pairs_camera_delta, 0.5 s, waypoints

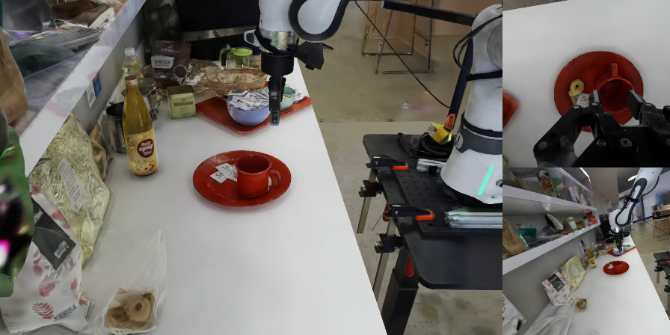R 57 -123 1099, -1 84 54, -12 53 -84, 42. Camera 701, 0 -84 -55

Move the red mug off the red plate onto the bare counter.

position x=-53 y=+68 z=+59 rotation rx=+0.4 ry=+0.0 rz=-0.9 grip=+1
